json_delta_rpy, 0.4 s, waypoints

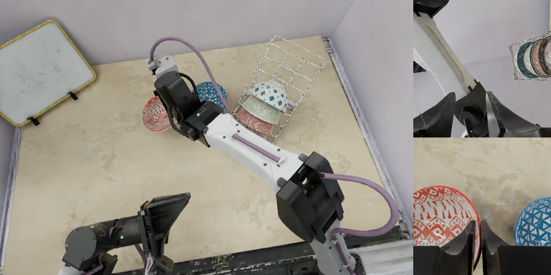R 523 33 118, 79 26 -55, 35 -93 6, 5. L 209 26 224, 3 -100 8, 34 -7 -94, 32. Camera 143 -16 738, 36 -4 -93, -15 -99 -1

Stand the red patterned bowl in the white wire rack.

{"right": {"position": {"x": -1.7, "y": -9.4, "z": 65.6}, "rotation": {"roll": -3.0, "pitch": -6.7, "yaw": 1.8}, "grip": 0.00}, "left": {"position": {"x": 0.0, "y": 0.0, "z": -0.1}, "rotation": {"roll": 0.1, "pitch": 0.1, "yaw": 0.0}, "grip": 0.37}}
